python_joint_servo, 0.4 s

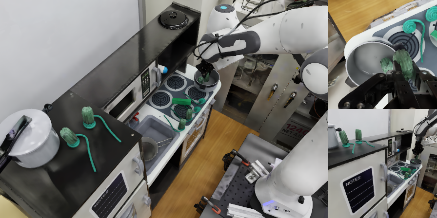R joints -14 2 -17 -128 2 133 -6, 469 -273 137, 5 -2 -100, 45 89 1, 19. Camera 215 506 964, 31 -50 -81, -85 -53 0
arm.servo_j([-0.238, 0.044, -0.298, -2.241, 0.038, 2.329, -0.111])
arm.gripper.move(0.019)

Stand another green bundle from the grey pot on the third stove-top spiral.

arm.servo_j([-0.186, -0.047, -0.248, -2.378, -0.016, 2.360, -0.202])
arm.gripper.move(0.000)
